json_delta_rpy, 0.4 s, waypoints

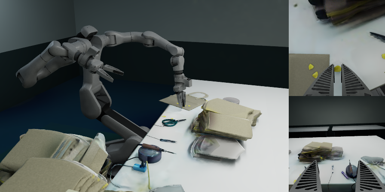R 352 -334 385, 93 0 -38, -1 -100 -3, 119. L 618 208 41, 17 -7 -98, -38 -92 0, 22. Camera 997 -1668 808, -32 88 -34, 94 34 0

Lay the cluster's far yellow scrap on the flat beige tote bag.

{"left": {"position": {"x": 5.5, "y": 53.7, "z": 1.4}, "rotation": {"roll": -0.1, "pitch": 0.1, "yaw": 0.3}, "grip": 0.14}}
